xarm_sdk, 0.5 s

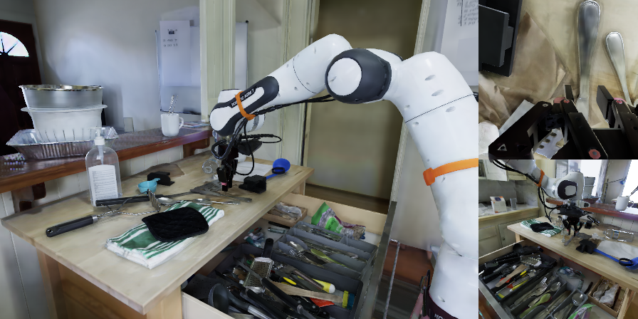R 707 -88 44, 4 0 -100, -35 94 -2, 34. Camera 26 629 430, 63 -73 -28, -75 -66 1
arm.set_servo_cartesian([707.0, -88.3, 43.9, -178.9, 2.3, -159.7])
arm.set_gripper_position(325)

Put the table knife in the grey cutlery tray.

arm.set_servo_cartesian([698.9, -86.7, 12.0, -179.8, 0.5, -158.5])
arm.set_gripper_position(333)
